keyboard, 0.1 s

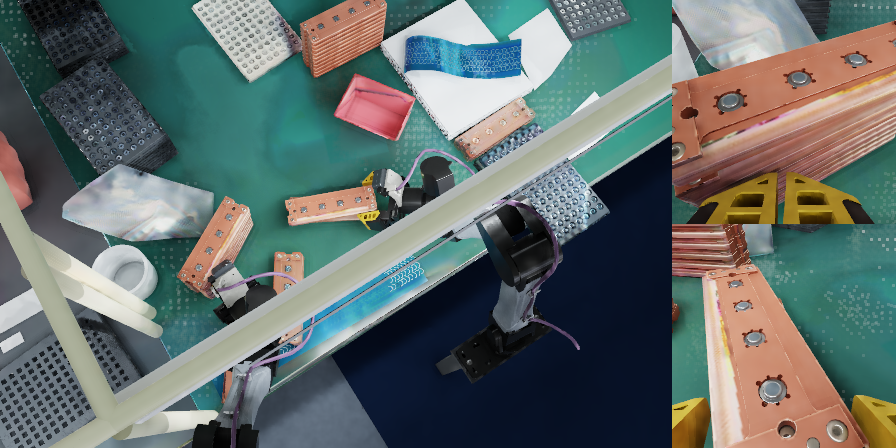R 63 1288 450, -93 33 14, 16 6 98, 70. L -229 1247 267, -56 42 72, 79 1 61, 0. Camera 1349, 0 96 29, 100 0 0

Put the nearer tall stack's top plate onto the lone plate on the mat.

R> f3 x28
